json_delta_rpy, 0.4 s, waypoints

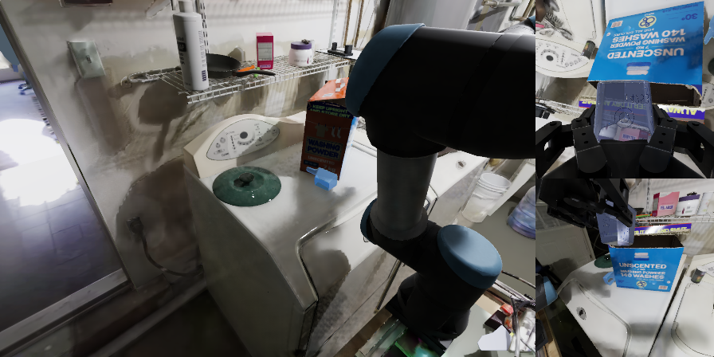R 354 -303 350, 83 -4 -56, -11 97 -23, 57. Camera -19 537 558, 64 -51 -57, -61 -79 2

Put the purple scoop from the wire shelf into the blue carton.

{"arm": {"position": {"x": 1.0, "y": 1.0, "z": -25.6}, "rotation": {"roll": 0.2, "pitch": -1.1, "yaw": 0.0}, "grip": 0.20}}
